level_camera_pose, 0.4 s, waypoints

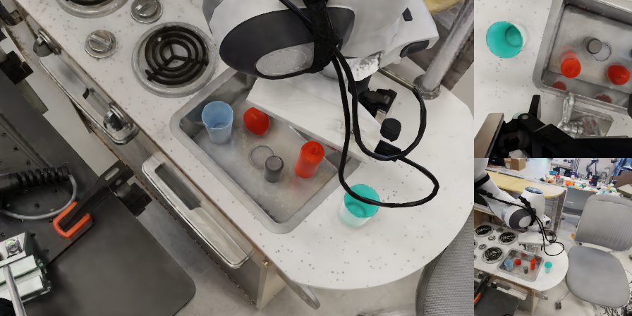R 108 674 322, 1 100 0, -88 1 48, 87. Camera 810, 0 93 37, 100 0 0
R527668330501600500412501548087

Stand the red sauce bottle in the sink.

done
